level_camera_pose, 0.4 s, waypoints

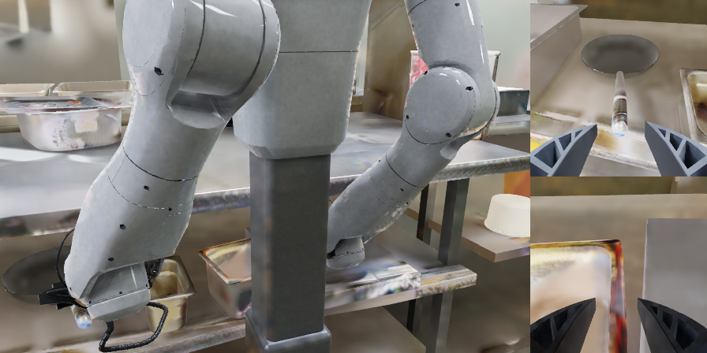R 22 479 929, -47 50 73, 86 7 51, 37. L -306 409 663, -46 54 70, 84 0 55, 53. Camera 575, 0 29 96, 100 0 0
R506620482453550573586507551037 L424602416454554570584500555053

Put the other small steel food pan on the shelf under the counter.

R507618481453549573586507551040 L423602416454554571584500555054
